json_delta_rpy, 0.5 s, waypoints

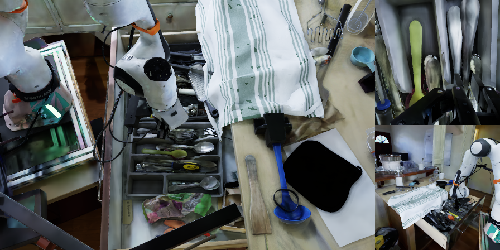R 322 -227 -150, -1 -1 -100, 51 86 -1, 19. Camera 208 -688 808, 18 42 -89, 92 -39 0

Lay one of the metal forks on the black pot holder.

{"arm": {"position": {"x": 4.4, "y": -2.2, "z": -6.0}, "rotation": {"roll": 0.3, "pitch": -0.7, "yaw": 0.0}, "grip": 0.00}}
